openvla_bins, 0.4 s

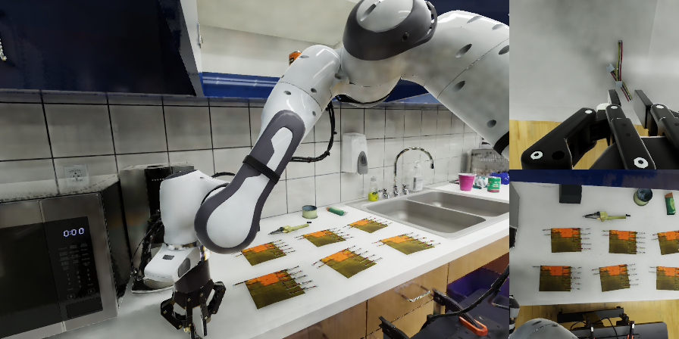R -122 349 444, 8 99 11, 90 -11 43, 20. Camera 424, -5 -99 -13

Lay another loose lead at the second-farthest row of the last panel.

128 134 129 128 127 128 60
